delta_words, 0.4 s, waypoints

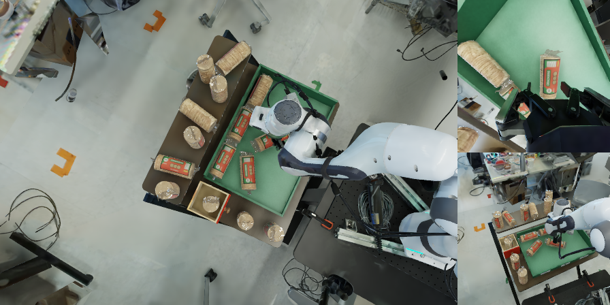R 155 1140 213, 0 100 2, 43 2 -90, 78. Camera 1225, 0 99 12, 100 0 0

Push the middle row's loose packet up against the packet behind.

R right 11 up 1 near 11 tipnear 2 open 1
